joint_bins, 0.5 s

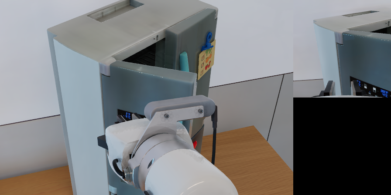R joints 2 -66 -9 32 0 30 -5, 352 -46 543, 93 3 -38, 1 -100 -6, 19. Camera -118 62 952, 77 -23 -59, -28 -96 0

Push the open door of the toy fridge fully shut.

134 146 100 146 121 131 102 0
